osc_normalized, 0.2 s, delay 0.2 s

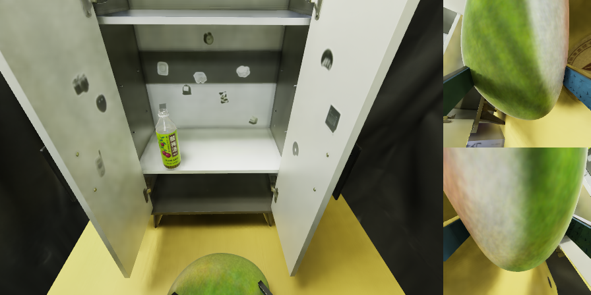R 299 -97 93, 84 54 -10, 33 -36 87, 94. L 268 114 100, 75 -62 -22, -38 -15 -91, 94. Base. Camera 56 -1 812, 81 -2 -58, -2 -100 0

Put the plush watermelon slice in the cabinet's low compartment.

[0.114, 0.077, 0.013, -0.002, -0.029, -0.042, -0.99, 0.104, 0.058, 0.017, 0.051, -0.026, 0.151, -1.00, 0.000, 0.000, 0.000]
